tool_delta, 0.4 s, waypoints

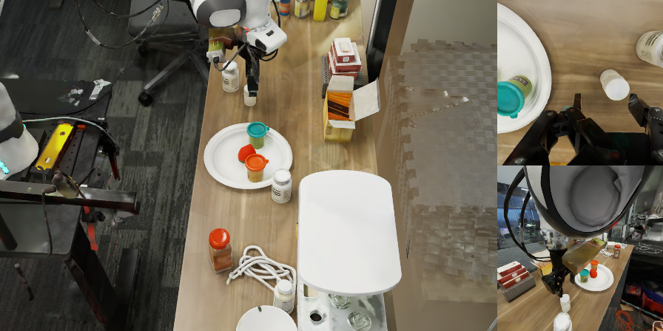R 8 1066 1143, 0 100 0, 0 0 100, 55. Camera 1147, 0 77 63, 100 0 0

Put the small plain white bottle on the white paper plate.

R506521510500500505501
